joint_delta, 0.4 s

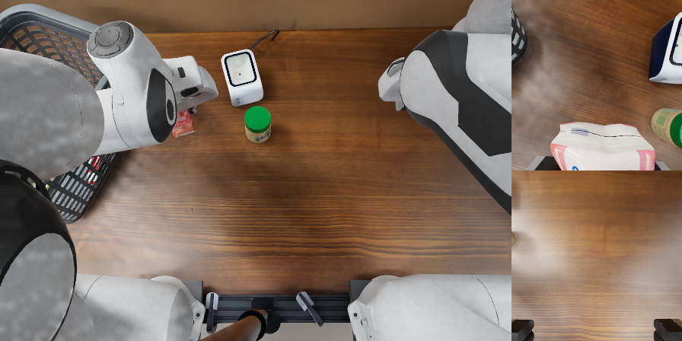R joints -1 -37 -1 -158 1 120 44, 335 -257 339, 0 2 -100, -2 -100 -2, 78. L joints -4 -8 -2 -160 -15 158 34, 397 208 198, 10 -11 -99, 31 -94 14, 47. Camera 26 26 902, 32 2 -95, 0 -100 -2

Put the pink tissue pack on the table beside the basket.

L473639492537381605638496
